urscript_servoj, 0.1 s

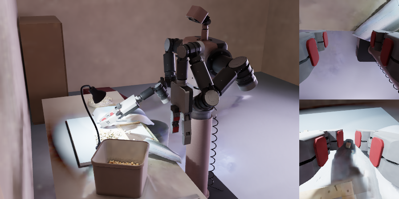R joints -82 119 -156 60 -61 -81 -95, 604 -145 25, 83 -15 -53, -20 -98 -4, 33. L joints -148 -73 115 -114 -73 147 -71, 336 417 153, -2 -3 -100, 0 -100 3, 105. Camera 945 1681 851, -32 -88 -34, -94 34 0
servoj([-1.4258, 2.0696, -2.7145, 1.0498, -1.0641, -1.4086, -1.6540]) # right
rq_move(176) # right
servoj([-2.5822, -1.2751, 2.0071, -1.9833, -1.2751, 2.5630, -1.2402]) # left
rq_move(1) # left

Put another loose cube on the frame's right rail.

servoj([-1.4041, 2.1032, -2.7399, 0.9292, -1.0572, -1.4307, -1.5442]) # right
rq_move(178) # right
servoj([-2.5782, -1.2782, 2.0082, -1.9913, -1.2796, 2.5633, -1.2515]) # left
rq_move(2) # left
